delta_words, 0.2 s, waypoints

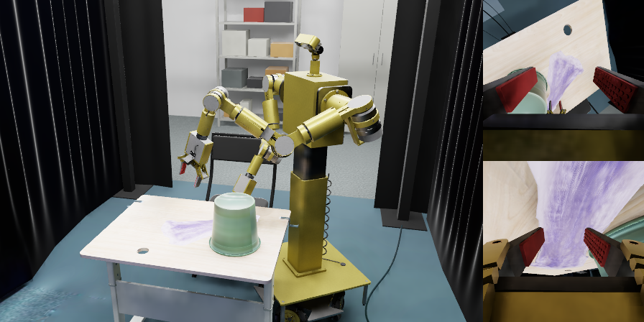R -56 929 1797, -45 84 -30, 51 -3 -86, 61. L -205 649 1562, -29 93 21, -70 -36 62, 81. Camera 959, 0 34 94, 100 0 0

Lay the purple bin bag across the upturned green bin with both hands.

R right 1 up 4 near 2 tipaway 0 open 22 L right 2 down 3 near 2 tipaway 0 open 2
